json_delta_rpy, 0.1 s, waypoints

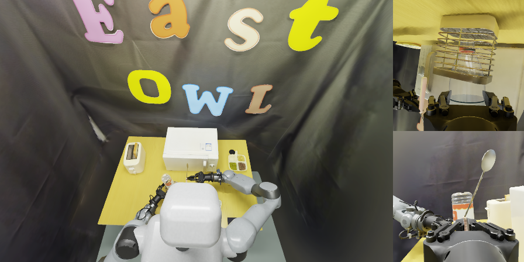R 412 25 211, -9 100 -2, 99 9 -8, 9. L 402 161 131, 84 -54 -7, 52 84 -15, 62. Camera -72 -51 1382, 62 2 -78, 3 -100 0

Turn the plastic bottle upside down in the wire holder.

{"right": {"position": {"x": -0.4, "y": 0.4, "z": -0.2}, "rotation": {"roll": -0.2, "pitch": 0.0, "yaw": 0.1}, "grip": 0.00}, "left": {"position": {"x": -0.8, "y": 0.2, "z": -9.0}, "rotation": {"roll": 0.3, "pitch": -0.4, "yaw": -0.2}, "grip": 0.58}}
